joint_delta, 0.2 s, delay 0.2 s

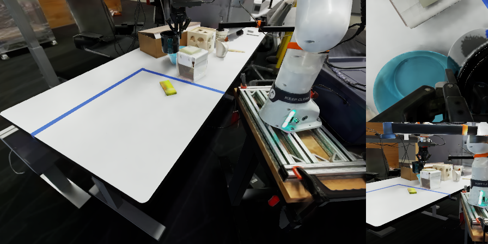R joints -33 18 -21 -110 8 127 15, 485 376 179, -1 -1 -100, -29 96 0, 13. Camera -529 407 466, 75 -5 -66, -5 -100 1

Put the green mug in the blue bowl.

R454551493601518451450488
